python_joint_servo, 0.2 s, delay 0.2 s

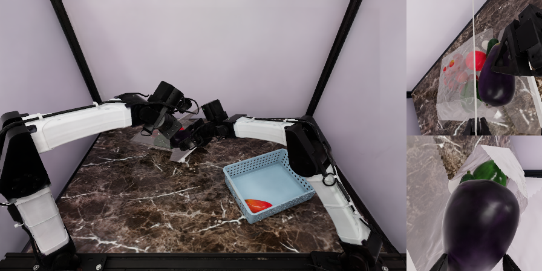R joints 47 138 115 -13 -14 -96, 452 79 123, 41 72 -57, 34 45 82, 51. L joints -44 102 91 -40 -28 14, 396 135 225, 73 -4 -68, -51 -70 -50, 1. Camera -180 8 658, 77 1 -64, 0 -100 -1
right.servo_j([0.824, 2.404, 2.002, -0.229, -0.253, -1.682])
right.gripper.move(0.051)
left.servo_j([-0.763, 1.775, 1.594, -0.690, -0.495, 0.238])
left.gripper.move(0.001)

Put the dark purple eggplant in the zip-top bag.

right.servo_j([0.831, 2.499, 2.087, -0.300, -0.236, -1.670])
right.gripper.move(0.052)
left.servo_j([-0.780, 1.769, 1.607, -0.651, -0.449, 0.227])
left.gripper.move(0.000)
